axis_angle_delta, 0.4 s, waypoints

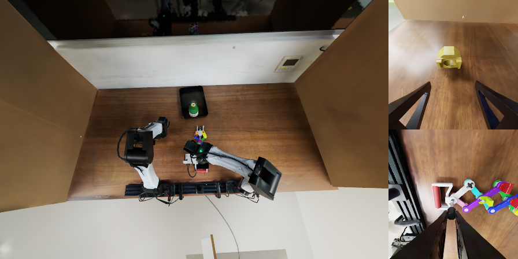R 142 -13 84, -1 1 -100, 100 -2 -1, 15. L 307 364 59, -3 85 -53, 100 5 2, 79. Camera 28 26 910, 37 0 -93, -4 -100 -1

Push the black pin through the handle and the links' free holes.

right position: 0.0 0.0 0.0; gripper: 0.0
left position: -1.1 2.3 -0.3; rotation: 0.94 0.33 0.03 4.2; gripper: 8.0
